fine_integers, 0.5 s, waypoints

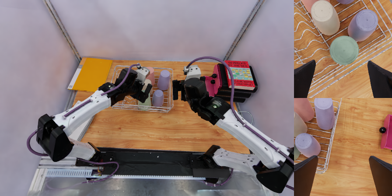R 298 -161 270, 89 7 -44, 11 -99 8, 85. L 321 62 206, 60 -46 -65, -60 -80 0, 85. Camera -115 11 862, 52 2 -86, 2 -100 -1
29750,-16146,26966,26550,2129,16530,8540,32120,6176,20614,25026,-8335,11429,8540

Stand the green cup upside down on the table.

29752,-16146,26970,26549,2128,16533,8540,33876,4233,13848,25093,-8406,11312,8540
